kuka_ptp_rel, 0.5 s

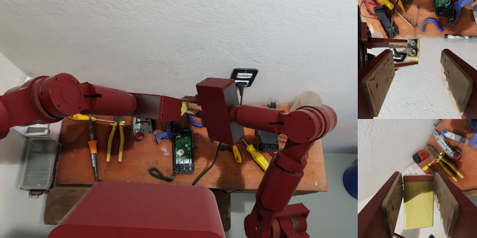R joints 164 -113 -80 -95 20 109 69, 447 -31 287, 37 69 -62, -65 -29 -71, 26. L joints 105 -101 -111 -92 -31 -19 15, 411 18 342, 29 -43 -85, 21 90 -38, 37. Camera 184 -22 912, 34 2 -94, 5 -100 0

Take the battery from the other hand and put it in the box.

R: PTP_REL {A1 -0.07, A2 -0.19, A3 0.00, A4 -0.05, A5 -0.07, A6 -0.02, A7 -0.11}
R: GRIP(0.0)
L: PTP_REL {A1 1.78, A2 -2.61, A3 -0.26, A4 1.03, A5 -0.60, A6 2.90, A7 -0.15}
L: GRIP(36.8)
